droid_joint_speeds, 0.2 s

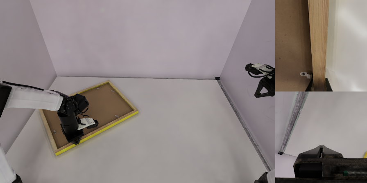R joints -21 95 100 -83 -15 -48, 327 -470 257, 28 17 -95, -50 87 1, 0. L joints -27 101 55 -45 0 27, 254 274 25, -1 1 -100, -81 -59 0, 15. Camera -168 3 688, 76 0 -65, 1 -100 1

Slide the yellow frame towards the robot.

[0.00, 0.00, 0.00, 0.00, 0.00, 0.00, 1.00, -0.43, 0.02, 0.02, -0.01, 0.00, -1.00, 1.00]
